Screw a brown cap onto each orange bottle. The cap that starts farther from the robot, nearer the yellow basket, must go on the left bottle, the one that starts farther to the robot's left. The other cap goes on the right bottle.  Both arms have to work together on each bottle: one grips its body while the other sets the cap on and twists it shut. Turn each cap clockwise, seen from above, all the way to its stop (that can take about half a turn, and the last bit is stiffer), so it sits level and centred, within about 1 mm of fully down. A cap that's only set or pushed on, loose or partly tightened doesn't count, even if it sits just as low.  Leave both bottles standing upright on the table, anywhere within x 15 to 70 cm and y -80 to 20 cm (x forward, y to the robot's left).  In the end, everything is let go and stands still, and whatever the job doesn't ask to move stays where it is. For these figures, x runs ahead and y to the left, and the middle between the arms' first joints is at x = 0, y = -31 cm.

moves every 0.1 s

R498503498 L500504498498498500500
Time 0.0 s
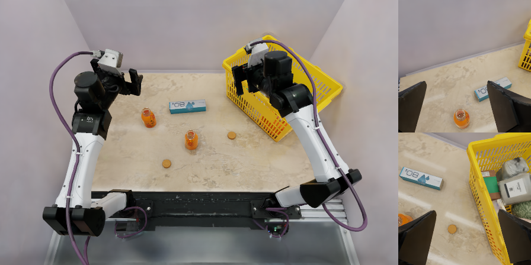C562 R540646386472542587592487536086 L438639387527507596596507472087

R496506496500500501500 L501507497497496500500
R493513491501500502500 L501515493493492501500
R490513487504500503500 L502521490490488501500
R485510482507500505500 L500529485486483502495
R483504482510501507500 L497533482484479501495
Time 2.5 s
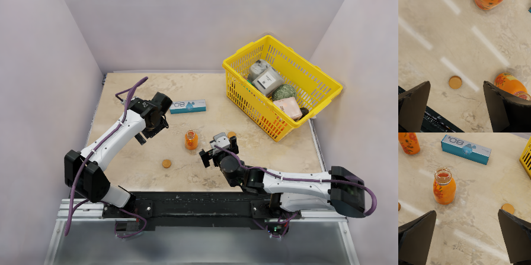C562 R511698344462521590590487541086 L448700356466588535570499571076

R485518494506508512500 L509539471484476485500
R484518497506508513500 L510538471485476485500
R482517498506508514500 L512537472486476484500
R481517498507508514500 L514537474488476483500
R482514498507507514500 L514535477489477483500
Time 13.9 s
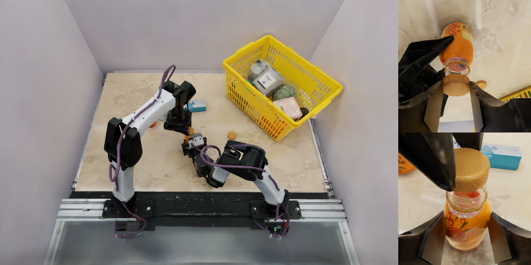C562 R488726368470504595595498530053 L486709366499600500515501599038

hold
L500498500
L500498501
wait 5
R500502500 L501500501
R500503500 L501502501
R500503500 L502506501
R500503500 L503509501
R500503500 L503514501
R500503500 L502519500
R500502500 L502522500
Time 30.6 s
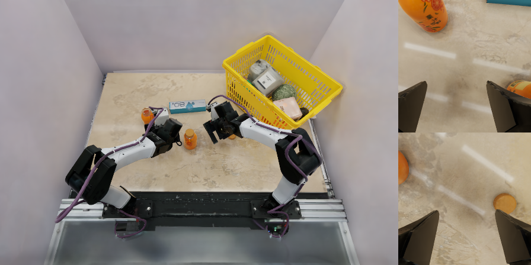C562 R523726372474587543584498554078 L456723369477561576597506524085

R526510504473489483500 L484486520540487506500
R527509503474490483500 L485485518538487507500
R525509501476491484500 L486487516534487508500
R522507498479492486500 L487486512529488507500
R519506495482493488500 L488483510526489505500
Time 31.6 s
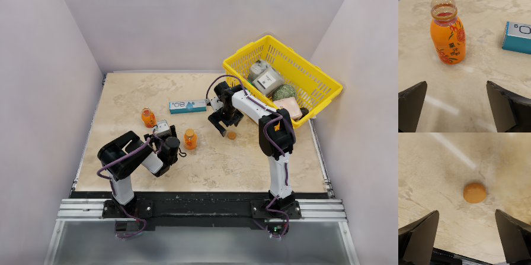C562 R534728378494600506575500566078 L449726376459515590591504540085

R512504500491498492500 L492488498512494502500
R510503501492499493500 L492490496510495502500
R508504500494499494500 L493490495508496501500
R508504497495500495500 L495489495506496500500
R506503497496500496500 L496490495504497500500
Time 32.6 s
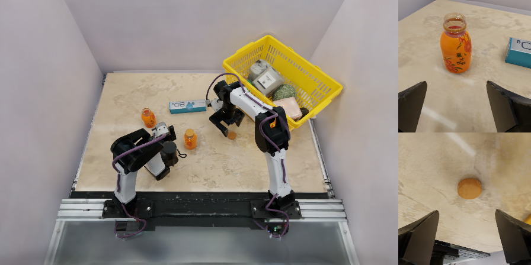C562 R537729378500600498574501568078 L447723375454505589589501546085

hold
L500502500
L501502500
L501502500
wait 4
R500503500 L498502507
R502508501 L495504513
R503514501 L489506525
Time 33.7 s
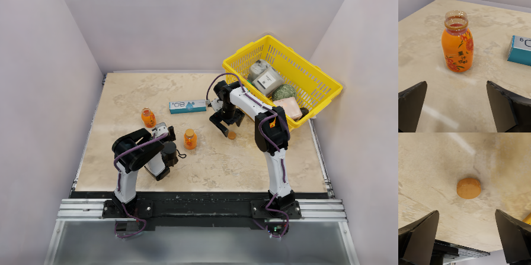C562 R537729378501600498574500567078 L446724375454505588589504546085

R504520501 L484505537500499499500
R504524499 L484501544
R503525497 L487499543502501498500
R501521498 L493500532501503500500
R501520497 L495501526500504501500
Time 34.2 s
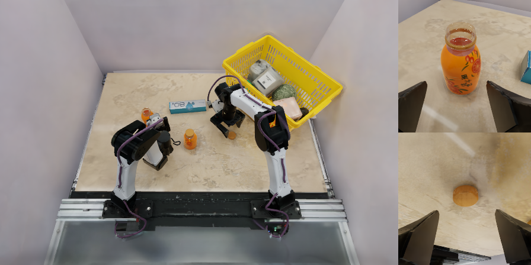C562 R538733379500600499575500567078 L439726388450506587587502550085

R501520497 L496500523500504501500
R502518496 L497497519501503500500
R502519495 L496496519
R502518495 L496497517
R502518495 L496497517
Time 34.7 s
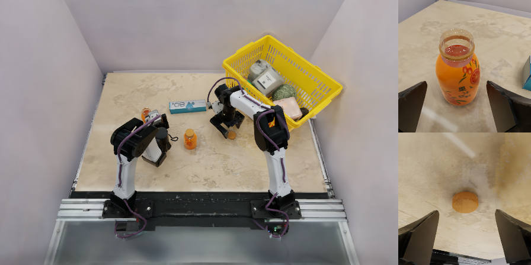C562 R538736379500600500575500567078 L437727392452506588588502548085

R502518495 L495498516
R502517495 L496497515
R502517494 L496497515
R502516494 L496497514
R502516494 L496497513
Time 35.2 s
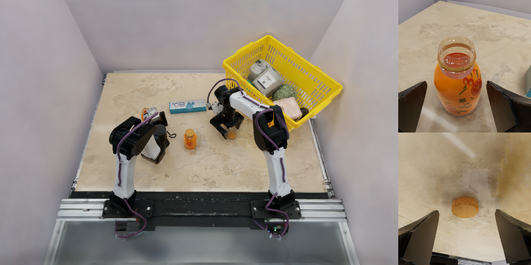C562 R538738380500600500575500567078 L435727396452506588588502548085

R502515494 L498497511
R502513494 L499497509
R503512494 L500496508
R503512493 L500496508
R503511493 L499496507
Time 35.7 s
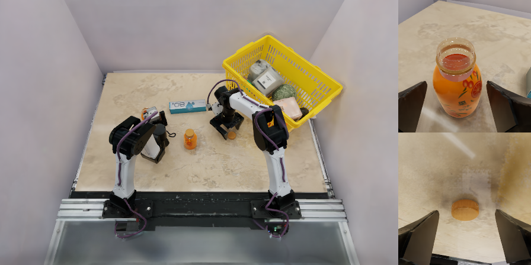C562 R538739379500600500575500567078 L435727396453506588588502547085

R502510494 L499496507
R501505497 L499497506
R500502500 L499498504
hold
hold
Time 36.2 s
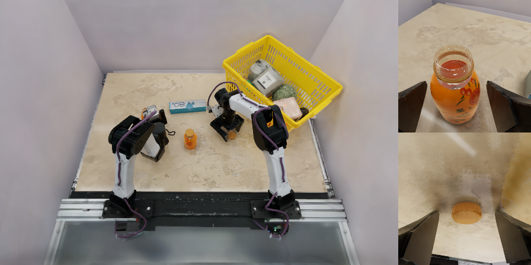C562 R539741378501600498575501567078 L435726398453505588588502547085

hold
hold
R500500500500499501460 L500500500500500500460
R500500500500499501460 L500500500500500500460
R499500499500500501460 L500500500500500500461
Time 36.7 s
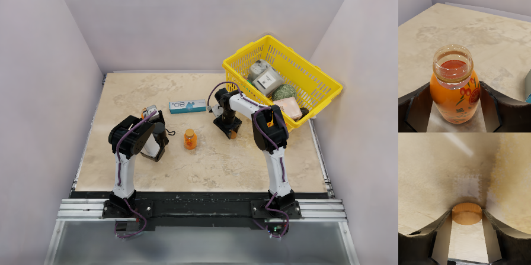C562 R539741379502600499574499568040 L435726398453505588588502547062

R497500498500500501485 L500500500500500500475
R497499497499501501487 L500500500500500500475
R498499497499501501487 L500500500500500500475
R499499497499501501487
R498497498 L501497499
R498494498 L502494499
R498487498 L507490492500502500490
R498480497 L511486486500503500490
R496474495500499501490 L520484474500506500490
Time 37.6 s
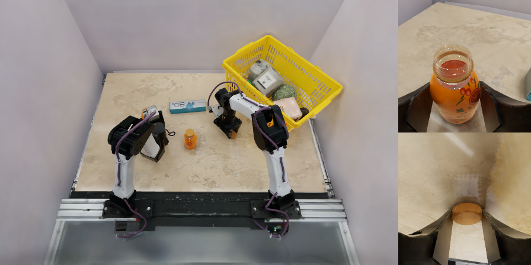C562 R539741378502600498573500568039 L436726397454506589589503546062

R494468494 L526482465501508499490
R494466498 L524483468502507499490
R491463499504499501490 L522485467503506498490
R488461499505499502490 L521487466503505498490
R486460499505499502490 L522487460504506497490
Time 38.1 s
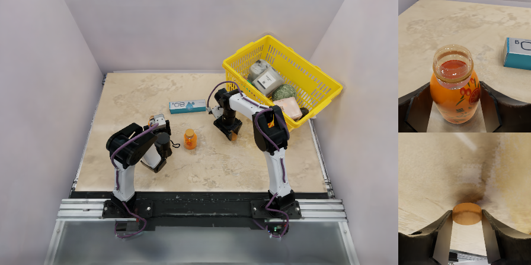C562 R539738374502600494573503569039 L446725384467509594594507533062

R487464501505499502490 L517484470505504496490
R487465500505499501490 L516482471506503495490
R487466498505500501490 L517482470506503494490
R487464496505500501490 L520485462506504495490
R488466499506500501490 L516486470505503494490
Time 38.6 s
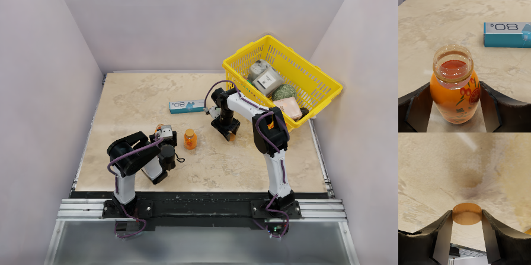C562 R536734371502600494571503570039 L456724372478509597597509521062

R488465499506500501490 L514486471505502494490
R488465499506500501490 L513486470505502493490
R487464497506500501490 L518487462504504494490
R488466499506500501490 L514490469504503494490
R488465498506500502490 L514489472504502493490
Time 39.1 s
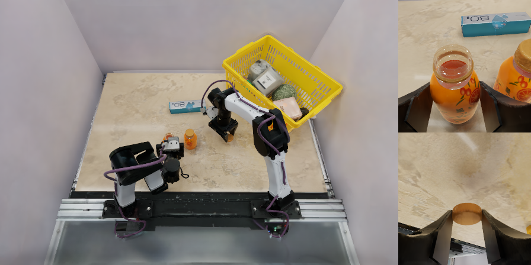C562 R533730369502600494570503572039 L465723361488507599599508511062

R488465498506501502490 L515491472503502493490
R488464496506501501490 L520492467503504494490
R485463494506501501490 L528493468502507494490
R484463492506501501490 L529495473501508496490
R486464493506501501490 L528497478501507496490
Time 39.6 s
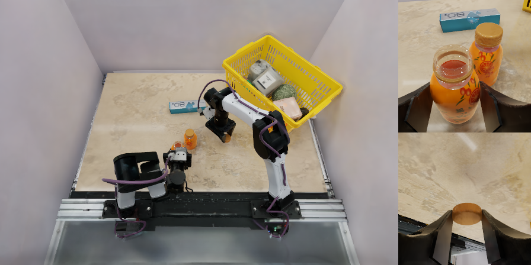C562 R529725365502600494569503572039 L477722350501506600600506499062

R487464492505501501490 L534497484501508496490
R488464493505501501490 L539498487501510496490
R487464493506502502490 L542502489500512498490
R487464491506502502490 L544503489500514498490
R487463490506502502490 L547503488500515499490
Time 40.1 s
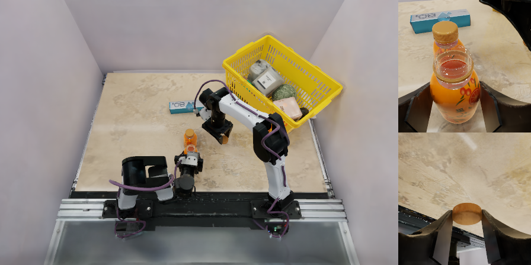C562 R525721361502600495569502573039 L491722347514505599599502486062

R487464491505501502490 L546503488500515500490
R485464489505501502490 L544505489500515500490
R483463486505501501490 L540508489500515500490
R478463478505502501490 L529511491500511501490
R473463473505502502490 L520510492500509500490
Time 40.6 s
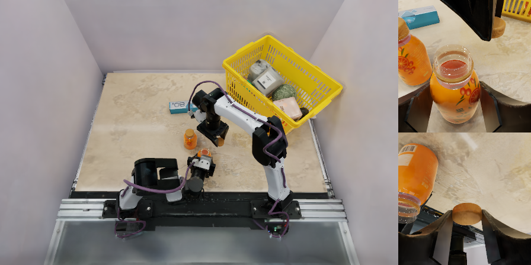C562 R519715355503600495568502573039 L505726344529506596596504471062

R480467480505502502490 L512503494500505498490
R482472481505503502490 L508499495500504497490
R484475484505503502490 L506500495500503498490
R483477483505504502490 L505500495500503498490
R479478479504502503490 L505500495500503498490
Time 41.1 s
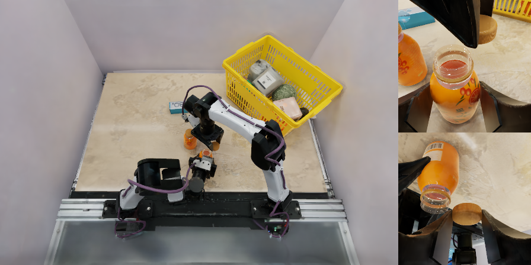C562 R513712348504600497568500573039 L507726344530506595595503470062

R481481482503501503490 L505500495
R486484488503502503490 L505500495
R491485494503503502490 L503500496
R492486495504503502490 L501500498
R491486494504502502490
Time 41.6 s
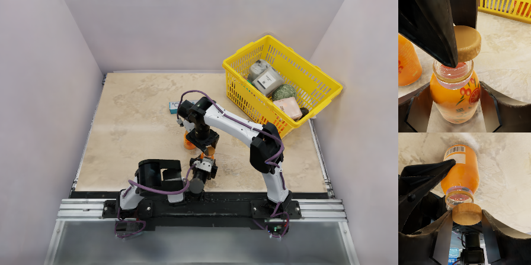C562 R509712343503600496568501573039 L508726343533505594594502466062

R490487494504501502490
R491487496504501502490
R493489498504502502490
R494491499504502502490
R495491500504501502490
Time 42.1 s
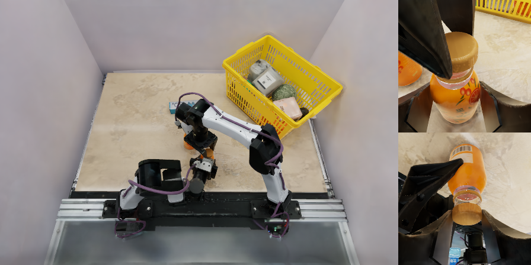C562 R507712341503600496569501573039 L508726343533505594594502466062

R495491501504501502490
R496491500504501502490
R496491501504501502490
R497491501504501501490
R497490500504501501490
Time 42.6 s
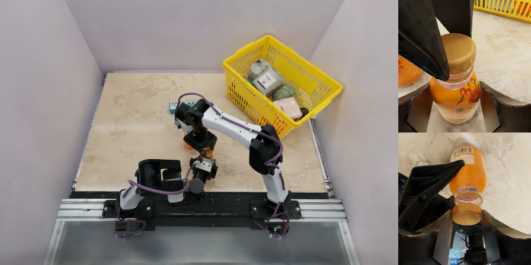C562 R506712341502600496569501572039 L508726343533505594594502466062

R497491500503501501490
R498491502503500502490
R499491503503500501490
R500492504503500501490
R500494504
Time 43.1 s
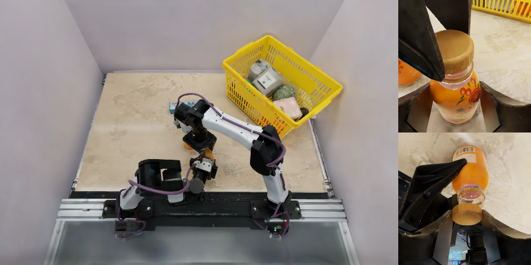C562 R506710341501600498569500572039 L508726343533505594594502466062

R500497503
R500498501
hold
hold
R502501499
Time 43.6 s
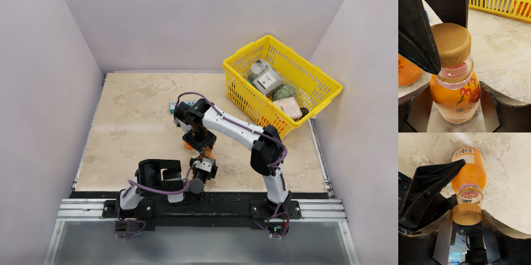C562 R505709341501600500569500572039 L508726343533505594594502466062

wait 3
R501503500 L499501500
R502504501 L499503500
R503506502 L499503500
R504508503 L500503500
R504512503 L500503500
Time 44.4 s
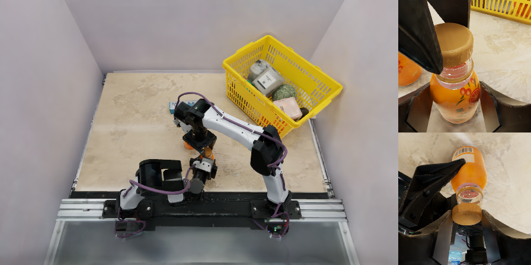C562 R506710341501600500569500572039 L508726343533505594594501467062

R504517502 L499503500
R503522501 L499503500
R502523502 L499503500
R500521503 L499503500
R501522501 L499503500
